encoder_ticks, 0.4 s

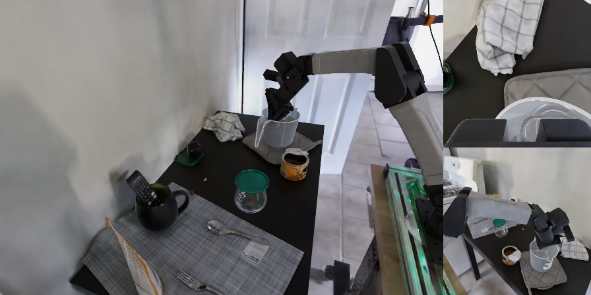R joints -33 133 118 -45 -15 15, 479 -245 106, 56 -5 -83, -59 -73 -35, 5. Camera 317 551 558, 34 -75 -57, -92 -39 -3
1672,3563,3393,1541,1875,2220,5

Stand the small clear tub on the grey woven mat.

1672,3561,3455,1474,1875,2220,0
